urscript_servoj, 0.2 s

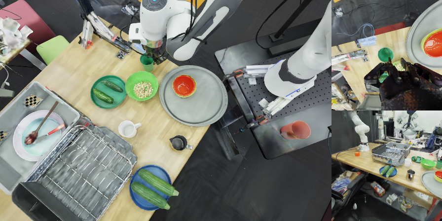R joints -30 27 1 -122 -12 156 -41, 525 -292 135, 5 -13 -99, -37 92 -14, 39. Camera 615 165 854, -9 -27 -96, -94 33 0
servoj([-0.5219, 0.4718, 0.0192, -2.1358, -0.2153, 2.7280, -0.7232])
rq_move(143)

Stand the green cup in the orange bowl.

servoj([-0.5137, 0.5803, 0.0006, -2.0903, -0.2302, 2.7951, -0.7111])
rq_move(145)
